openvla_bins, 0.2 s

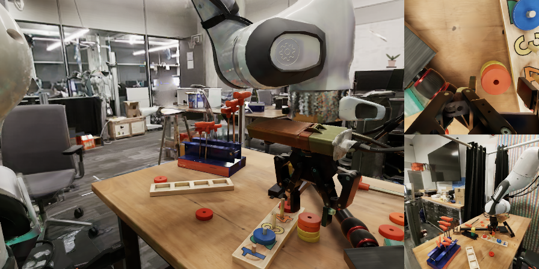R 189 139 437, 3 98 21, -61 -15 78, 50. Camera 277, -2 -98 -21

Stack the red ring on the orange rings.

128 118 126 128 128 127 159
